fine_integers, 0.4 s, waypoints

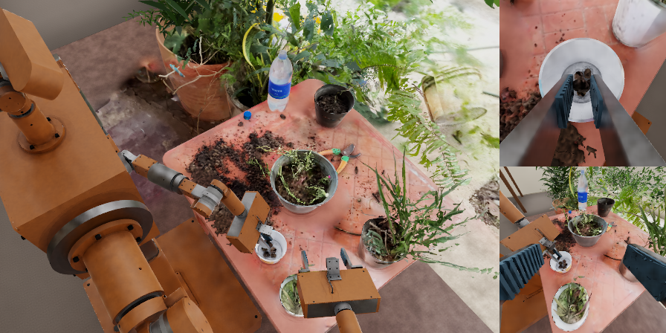R 386 -343 296, 44 75 -50, 86 -50 0, 88. L 349 -170 77, 27 -42 -87, -82 -57 2, 18. Camera 67 -482 1189, 30 43 -85, 82 -57 0
38613,-34270,29649,-20476,-11791,-11807,8800,34905,-17032,7740,24897,-13014,6522,1781

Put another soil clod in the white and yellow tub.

38624,-34282,29632,-20477,-11790,-11807,8800,36908,-17762,3947,24893,-13022,6527,1075
